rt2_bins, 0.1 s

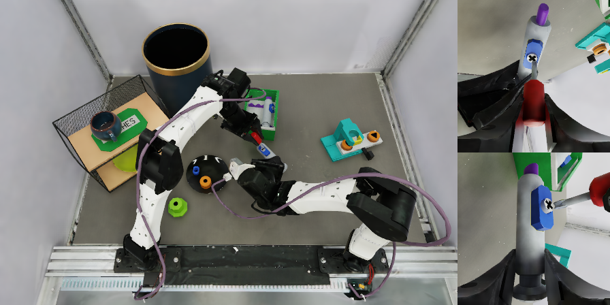R 286 -83 98, 90 -1 -44, 43 -21 88, 32. L 334 -27 163, -6 -43 -90, 74 -62 25, 22. Camera -157 31 965, 48 3 -87, 1 -100 -3

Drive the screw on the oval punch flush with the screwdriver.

0 128 128 128 128 128 128 255 128 128 128 128 128 128 255
